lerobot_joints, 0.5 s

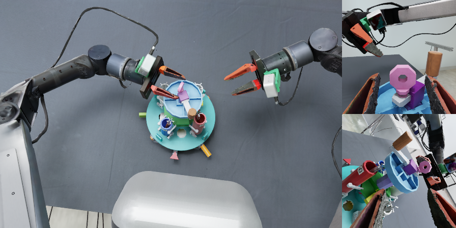R joints 33 147 -109 71 -77 -144, 457 -106 282, -44 86 -25, 49 47 74, 41. L joints -22 149 -101 -91 61 109, 436 34 271, -31 -94 13, -95 31 1, 45. Camera 159 23 1027, 26 3 -96, 10 -99 0
{"right_j1.pos": 33.3, "right_j2.pos": 147.0, "right_j3.pos": -108.9, "right_j4.pos": 70.8, "right_j5.pos": -77.3, "right_j6.pos": -143.6, "right_grip.pos": 50, "left_j1.pos": -22.2, "left_j2.pos": 149.2, "left_j3.pos": -101.0, "left_j4.pos": -90.9, "left_j5.pos": 61.3, "left_j6.pos": 109.1, "left_grip.pos": 55}

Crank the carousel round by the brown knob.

{"right_j1.pos": 34.4, "right_j2.pos": 143.7, "right_j3.pos": -100.1, "right_j4.pos": 67.9, "right_j5.pos": -69.2, "right_j6.pos": -134.5, "right_grip.pos": 51, "left_j1.pos": -22.2, "left_j2.pos": 148.4, "left_j3.pos": -104.1, "left_j4.pos": -91.0, "left_j5.pos": 65.7, "left_j6.pos": 109.3, "left_grip.pos": 56}
